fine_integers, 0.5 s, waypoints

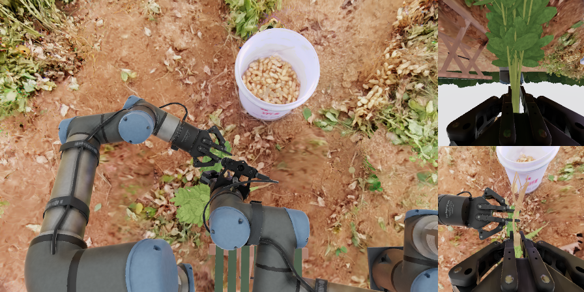R 319 131 370, 39 -1 -92, -37 -92 -15, 14. L 369 116 324, -44 -86 -26, 89 -46 0, 19. Camera 270 158 1304, 14 -2 -99, -3 -100 1
31938,13113,36986,-29464,6163,-5981,1406,36936,11622,32392,17817,10884,-13668,1870

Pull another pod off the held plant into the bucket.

30899,10534,40743,-29661,6197,-5427,1324,36956,11610,32405,17812,10895,-13664,26
